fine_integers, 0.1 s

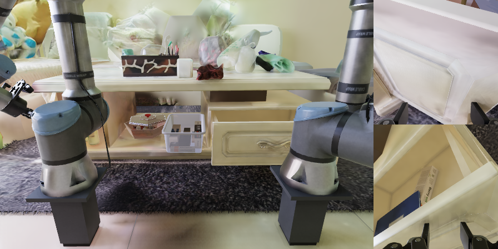R 274 -561 172, 77 34 -53, -11 -75 -65, 41. L 324 596 196, 59 -41 -69, -56 -83 0, 76. Camera -570 -3 493, 94 1 -33, 0 -100 -1
27431,-56116,17220,-22746,5285,-10283,4085,32420,59556,19619,25750,-7952,10916,7638

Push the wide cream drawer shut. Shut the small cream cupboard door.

29153,-56105,17324,-22751,5277,-10290,4026,33161,57681,19603,25926,-7512,11253,7603
